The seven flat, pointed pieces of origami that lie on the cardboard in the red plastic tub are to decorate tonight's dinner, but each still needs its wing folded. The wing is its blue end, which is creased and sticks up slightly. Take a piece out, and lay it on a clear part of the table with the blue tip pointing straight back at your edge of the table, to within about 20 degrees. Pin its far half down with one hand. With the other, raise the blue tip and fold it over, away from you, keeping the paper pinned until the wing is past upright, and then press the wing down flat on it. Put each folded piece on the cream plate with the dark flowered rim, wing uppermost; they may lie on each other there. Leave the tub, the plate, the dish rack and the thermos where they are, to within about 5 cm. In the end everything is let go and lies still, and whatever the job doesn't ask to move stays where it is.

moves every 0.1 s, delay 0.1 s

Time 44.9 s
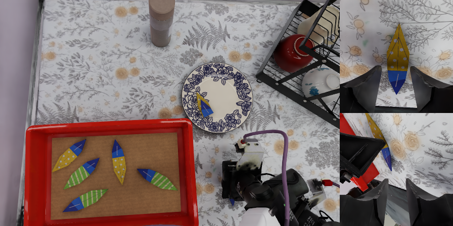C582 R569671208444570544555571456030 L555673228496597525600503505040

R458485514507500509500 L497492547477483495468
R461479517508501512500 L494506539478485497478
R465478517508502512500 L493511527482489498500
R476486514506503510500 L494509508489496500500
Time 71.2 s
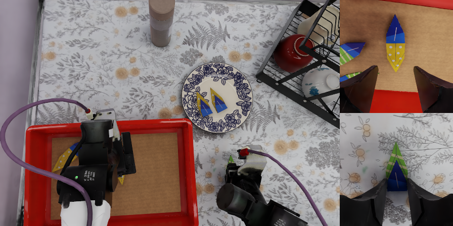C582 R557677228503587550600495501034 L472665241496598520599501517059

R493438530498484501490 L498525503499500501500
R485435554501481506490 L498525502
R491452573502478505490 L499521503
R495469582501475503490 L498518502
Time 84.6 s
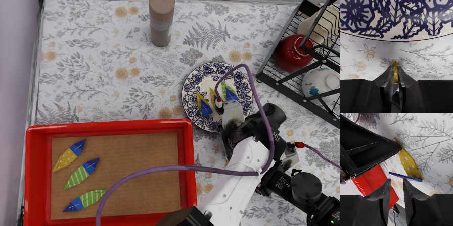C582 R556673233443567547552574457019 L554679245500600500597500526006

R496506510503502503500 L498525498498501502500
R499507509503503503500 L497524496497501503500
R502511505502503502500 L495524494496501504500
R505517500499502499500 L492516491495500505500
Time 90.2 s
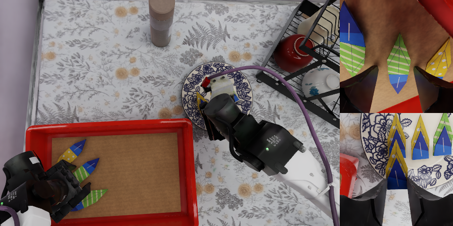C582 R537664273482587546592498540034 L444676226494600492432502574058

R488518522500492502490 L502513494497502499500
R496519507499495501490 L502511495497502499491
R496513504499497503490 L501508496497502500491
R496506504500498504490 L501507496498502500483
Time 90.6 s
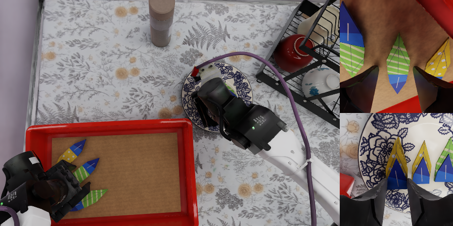C582 R536671277482588543589497545034 L443676227493600493432500574050

R496502505501499504490 L502507496497502499489
R495498506501499504514 L503508494497502499482
R495497506501499504510 L504509493496502498487
R496497505501499503509 L504509493496502498490
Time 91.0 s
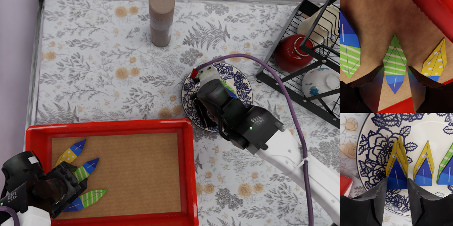C582 R536672277481588543589497546044 L443676227493600494432500573034

R496497505501499503500 L504509493496502498495
R497497504501500503500 L504509493496502499495
R497497503 L504509493496502499495
R499498503 L504509493496502498505
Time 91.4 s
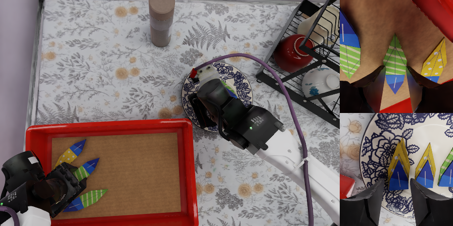C582 R534672277479588543588499547044 L443676227493600494432500573034

R500498502 L504509493496502498500
R501499501 L504509493496502498500
L504509493496502499500
L504509493496502499500
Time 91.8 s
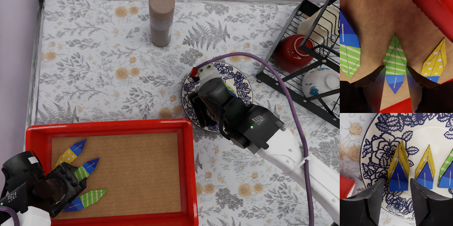C582 R534672278478588543589499547044 L443676227493600494432500573034

L504509493496502498500
R505493495498500498500 L510500485492503496500
R510487489495500495500 L516491477489503493500
R504469495498500498500 L520469477489506493500
R496449503502500502500 L523447479489509493500
R495452503503501505500 L530429494496520498500
R500466496501502506500 L537420506503529502500
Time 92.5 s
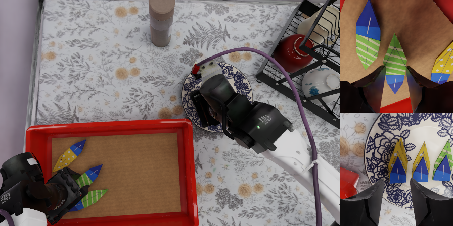C582 R533661279476586545588500547044 L447666224498599487435508575034

R522489473492507505500 L562437507504543502500
R537490457487512508500 L578454505502551502500
R551479447484520515500 L590475502500557501500
R553466448485526522500 L591485502499559501500
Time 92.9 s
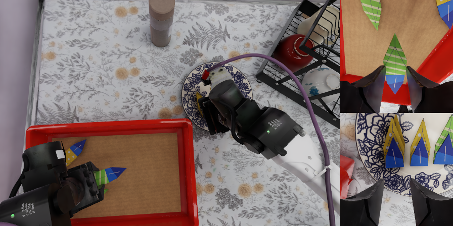C582 R545666266481593533592505539044 L469651229491599496478502598034

R555466449485531528493 L590489504501559501500
R556472449485533531493 L590490506502560500500
R556484449486535532492 L591492509502560500500
R556490450488536532500 L594493511503561499500
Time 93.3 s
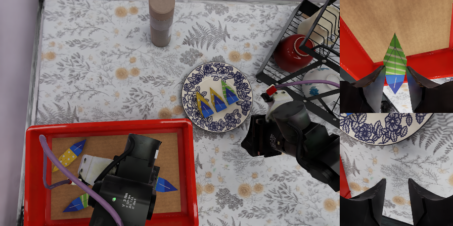C582 R569660249470592526595530504037 L499650229489599500540504592034

R543497453492537531500 L598497515505561497500
R531501456495537529500 L602502516506562496500
R508506457498534526500 L603516515506560495500
R494509458499531524500 L604528514506558495500
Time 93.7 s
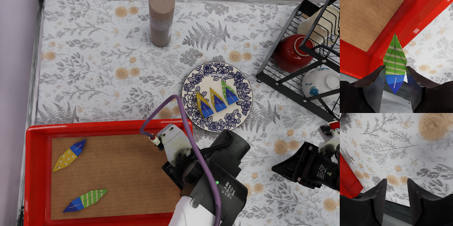C582 R585664231460585533580550466035 L530653232492599507585503553034

R480506460503526523495 L589542509504548495500
R474503463506523522495 L575550507503540495500
R464494471508516522495 L548545505502527496500
R459487480508511522500 L532538505503518495500
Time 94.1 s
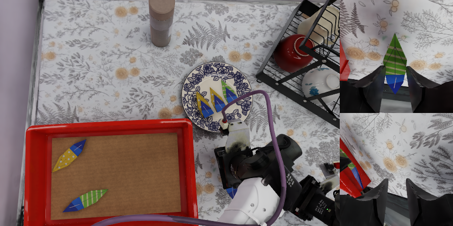C582 R578669213450575542562565457030 L551671231493599507599506514034

R456486494506507517500 L520524505503511495500
R456488504505506514500 L513518501502508496500
R459493512504505510500 L508513500501506497507
R460496513504503507500 L507510498500505498500
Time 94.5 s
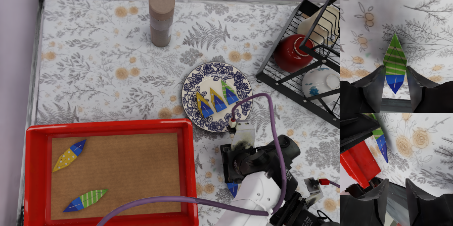C582 R566669208442569544555572458029 L554678233495599509599504510034

R465493513505502507500 L506505498500505498517
R467487514507501509500 L506502498500505499517
R474488514506502509500 L503499495498504500513
R481493512505502507500 L500496492497504501500
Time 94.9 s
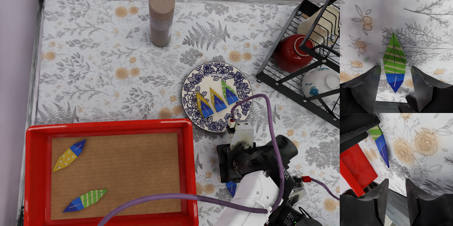C582 R560674209442569543555572458029 L554679233495599509600504509050

R487496508504502505500 L503485493496501499500
R492499505503501503500 L506475494495499498500
R495499504502501502500 L506475512494492496474
R497500503 L507479529494486494474
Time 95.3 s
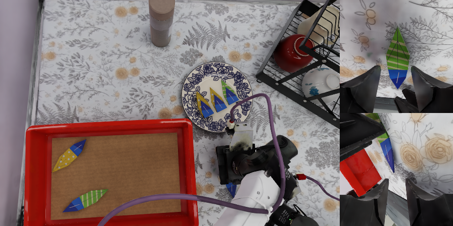C582 R558674211440567544553575459029 L554675231495600505599505510043

R498500502 L502493535494485495464
L496506532494487498482
L498509515495493499489
L504505504497498499500
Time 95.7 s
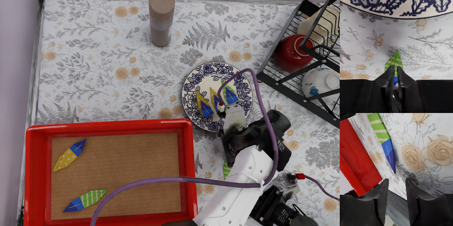C582 R558674211440566545552575460029 L551677243495600500597504526005

L508498499498500497500
L509494499499501497500
L509494499
L509494499
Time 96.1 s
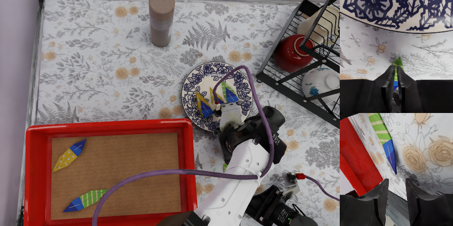C582 R557674211440566546552575460029 L551678243496600499596505526005

L508494500
L508494500
L507495500
L505498499
